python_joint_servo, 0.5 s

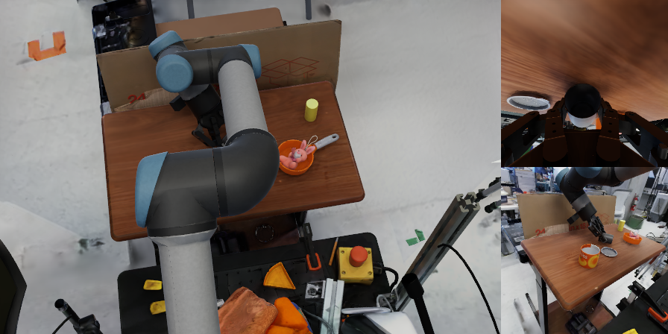R joints -180 -29 52 -76 -117 -31, 676 24 28, -54 -45 -71, 64 -77 0, 41. Camera -124 81 1364, 48 -6 -88, -13 -99 0
arm.servo_j([-3.140, -0.509, 0.913, -1.318, -2.039, -0.533])
arm.gripper.move(0.041)

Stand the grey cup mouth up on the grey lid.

arm.servo_j([-3.143, -0.554, 0.939, -1.326, -2.028, -0.547])
arm.gripper.move(0.024)
